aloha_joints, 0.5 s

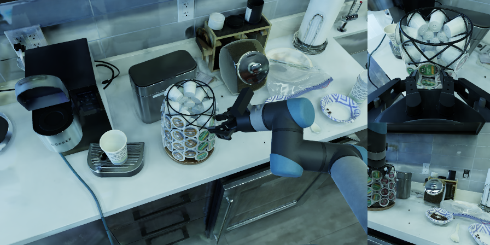R joints -192 -93 125 -143 -45 -61, 519 207 212, 39 64 -66, 85 -53 0, 44. Camera -23 344 982, 58 -4 -81, -6 -100 0
[-3.343, -1.630, 2.176, -2.491, -0.793, -1.058, 0.52]

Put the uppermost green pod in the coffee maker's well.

[-3.378, -1.666, 2.192, -2.439, -0.781, -1.105, 0.05]
